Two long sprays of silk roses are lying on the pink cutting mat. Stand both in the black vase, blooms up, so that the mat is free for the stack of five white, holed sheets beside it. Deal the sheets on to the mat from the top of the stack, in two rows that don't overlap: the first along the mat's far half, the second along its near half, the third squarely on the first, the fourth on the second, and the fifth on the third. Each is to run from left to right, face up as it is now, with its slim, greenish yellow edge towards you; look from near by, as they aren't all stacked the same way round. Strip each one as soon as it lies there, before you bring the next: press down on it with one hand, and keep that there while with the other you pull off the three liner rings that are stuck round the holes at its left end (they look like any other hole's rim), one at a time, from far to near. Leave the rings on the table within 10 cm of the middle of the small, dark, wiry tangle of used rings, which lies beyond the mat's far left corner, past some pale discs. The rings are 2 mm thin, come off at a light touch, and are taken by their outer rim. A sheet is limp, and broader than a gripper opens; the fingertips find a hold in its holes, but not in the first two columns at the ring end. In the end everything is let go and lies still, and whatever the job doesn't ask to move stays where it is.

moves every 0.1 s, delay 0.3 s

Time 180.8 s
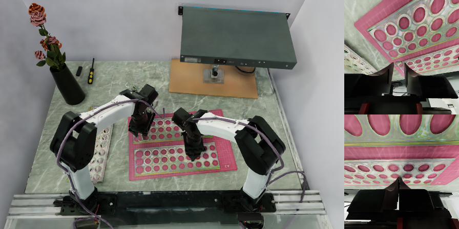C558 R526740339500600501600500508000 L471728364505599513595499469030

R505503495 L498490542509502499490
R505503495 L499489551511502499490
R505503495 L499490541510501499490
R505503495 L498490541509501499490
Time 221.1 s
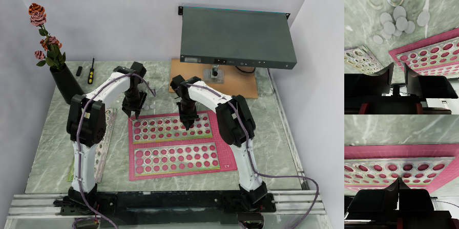C558 R521740376501600500600499509000 L460730391503599510597499476030

R502503498 L486483559521498498490
R502503498 L487482559521498498490
R502503498 L487480561522498498490
R502503498 L486479562522498498490
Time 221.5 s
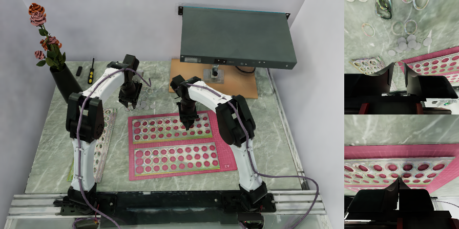C558 R521740376501600500600499509000 L456729403505598521598500479030

R502503498 L486478561522498498490
R502503498 L486479562522497498490
R502503498 L486481562522497498490
R502503498 L491481550519499498490
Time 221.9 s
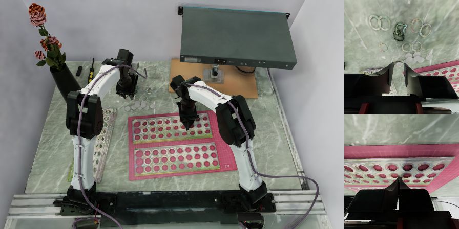C558 R521740376501600500600499509000 L452729416506594534599499483030

R502503498 L493486542516500499490
R502503498 L494489535514500500490
R502503498 L496492533513501500490
R502503498 L496495530512501500490
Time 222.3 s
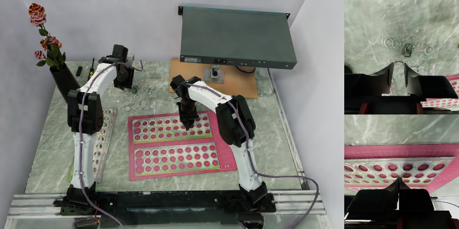C558 R521740376501600500600499509000 L448731429506589544599499487030

R502503498 L496492527511501500490
R502503498 L497488525510501500490
R502503498 L498482522510501500490
R502503498 L499478520510501500490
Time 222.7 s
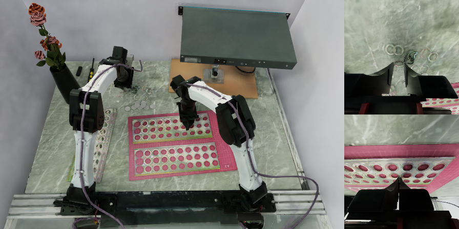C558 R521740376501600500600499509000 L447735433506588547599500488030

R502503498 L499479518510501500515
R502503498 L499479517509501500515
R502503498 L499479516509501500513
R502503498 L498479516509501500500
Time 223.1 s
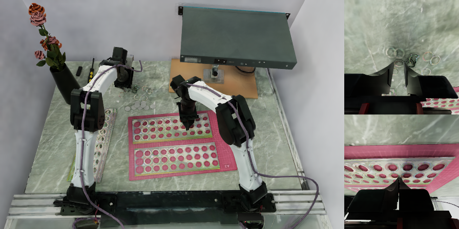C558 R521740376501600500600499509000 L446737434506588548599500488032

R502503498 L499480515508501500500
R502503498 L499482512507501500500
R502503498 L500485508505501500500
R502503498 L501480498
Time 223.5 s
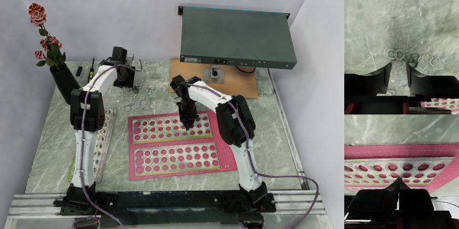C558 R521740376501600500600499509000 L446736436506586550599500487044

R502503498 L502473489499500500500
R502503498 L505471474495501501500
R502503498 L509471460492502502500
R502503498 L510474461492503502500
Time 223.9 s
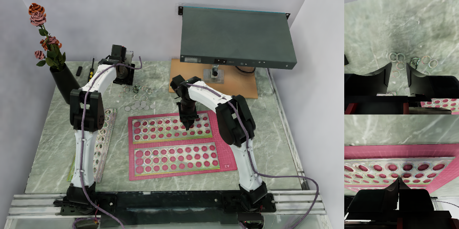C558 R521740376501600500600499509000 L446734439507584554599501487044

R502503498 L510486453489503503500
R502503498 L514500446486504503500
R502503498 L515511437482504504500
R502503498 L512510448484504504500
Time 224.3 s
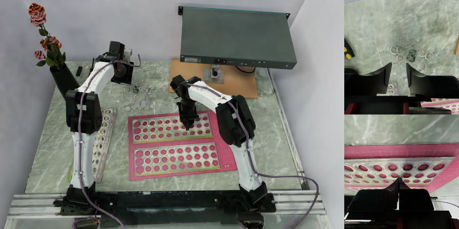C558 R521740376501600500600499509000 L446725434507585552599501486044

R502503498 L511505450486503504500
R502503498 L510502448486503504500
R502503498 L510502439484503505500
R502503499 L508500450486502504500
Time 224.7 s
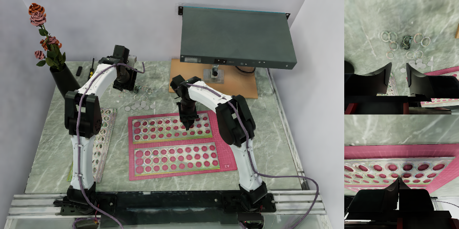C558 R521740376501600500600499509000 L451727421507591541598501481044

R502503498 L509501449486502504500
R502503498 L508503446485502504500
R502503498 L508506436482502505500
R502503498 L507503447485501504500
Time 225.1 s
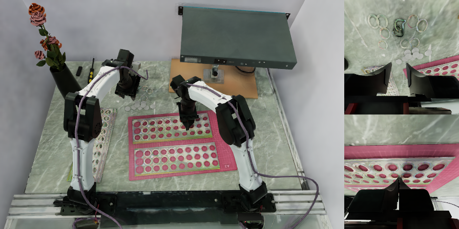C558 R521740376501600500600499509000 L454726411507594533597501477044

R502503498 L507502446485501505500
R502503498 L506502444485501505500
R502503498 L507504435482501506500
R502503498 L505502445485501505500
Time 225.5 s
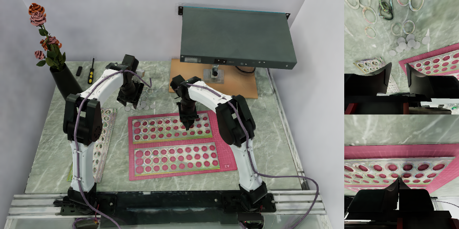C558 R521740376501600500600499509000 L457727401506597524596501473044

R502503498 L506502445485501505500
R502503498 L504503443485500505500
R502503498 L504503440484500505500
R502503498 L506504437486500505500
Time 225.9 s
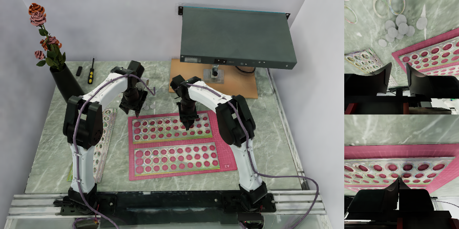C558 R521740376501600500600499509000 L460728390504599514595501469044

R502503498 L507505438488500504500
R502503498 L505508441490499504500
R502503498 L505509449493498503500
R502503498 L504511462495497502500
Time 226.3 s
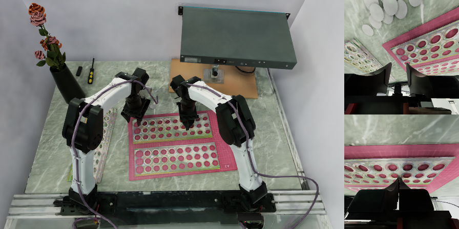C558 R521740376501600500600499509000 L463729378501600506594501467044

R502503499 L502513470495497502500
R502503498 L500513479496497502500
R502503498 L498514483496497502500
R502503498 L498513485495497502500
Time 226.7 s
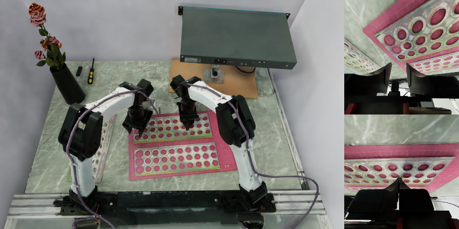C558 R521740376501600500600499509000 L465732367500600502594501466044

R502503498 L497513486495498502500
R502503498 L497514487494498502500
R502503498 L496515487493498503500
R502503498 L495515485492499504500
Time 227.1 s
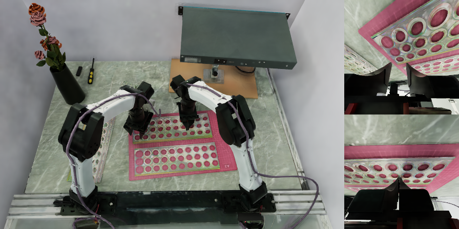C558 R521740376501600500600499509000 L466734367501600504594501467044

R502503498 L495517485492499504500
R502503498 L496517487492499504500
R502503499 L496515488492499503500
R502503498 L496513487492499503500
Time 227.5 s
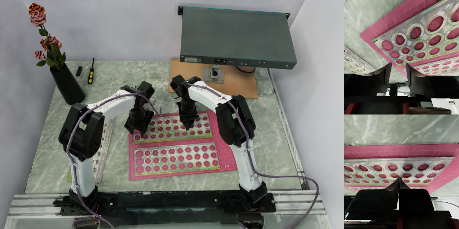C558 R521740376501600500600499509000 L466735368502600505594500467044

R502503498 L496510487493499503500
R502503498 L496508488494499503500
R502503498 L496507488494499503500
R502503498 L496507488494499503500
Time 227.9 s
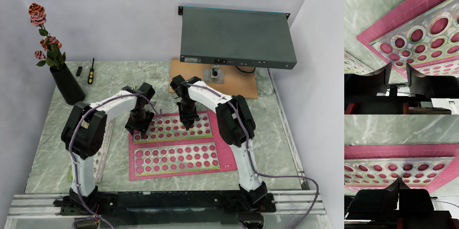C558 R521740376501600500600499509000 L466738368501600504594500467044

R502503498 L496505489494499502500
R502503498 L497505490495499502500
R502503498 L497505490495499502500
R502503498 L497505491496499502500
